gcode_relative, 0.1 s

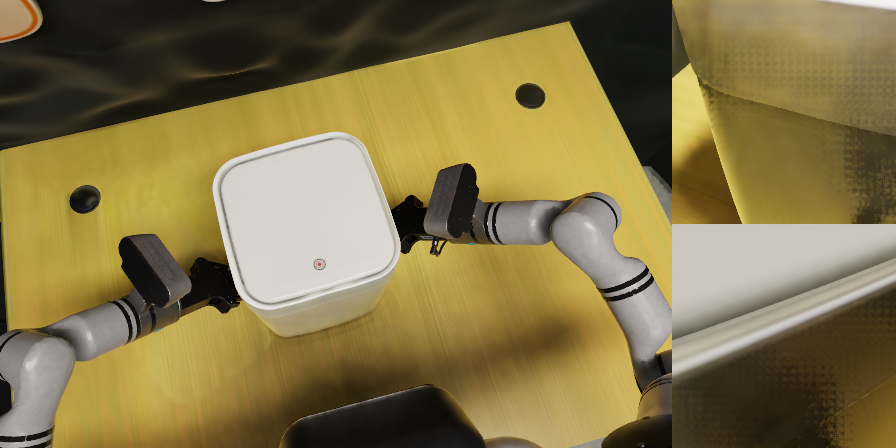R 382 -132 150, 40 62 -68, 84 -54 1, 0. L 360 102 148, 31 -66 -69, -91 -42 -1, 0. Camera 114 11 977, 33 -8 -94, -25 -97 0

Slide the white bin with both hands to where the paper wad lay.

T1 G91 G1 X-1.7 Y-5.6 Z-0.1 A0.0 B-0.2 C-0.6 S0.0
T2 G91 G1 X-0.5 Y-5.4 Z0.0 A0.3 B0.2 C-0.2 S0.0
